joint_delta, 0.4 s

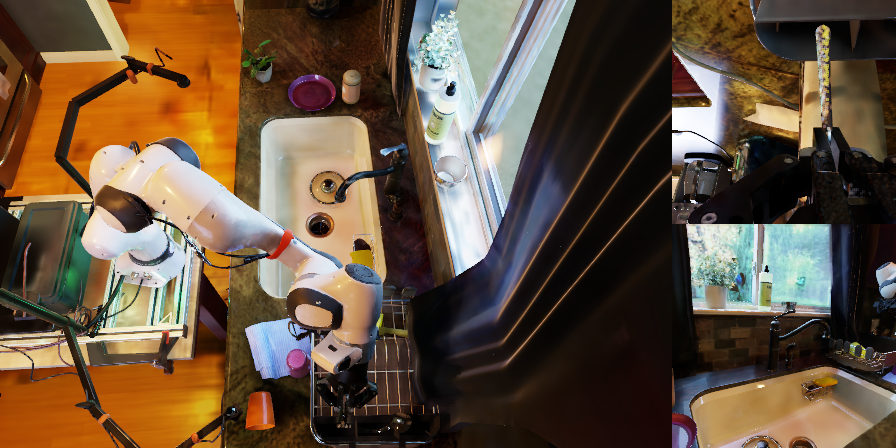R joints -17 23 -17 -91 -38 124 80, 556 -494 283, -10 -65 -76, 99 -10 -4, 7. Camera 522 -549 1284, 3 45 -89, 100 -3 2

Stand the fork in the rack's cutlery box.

R481548502555506518462493
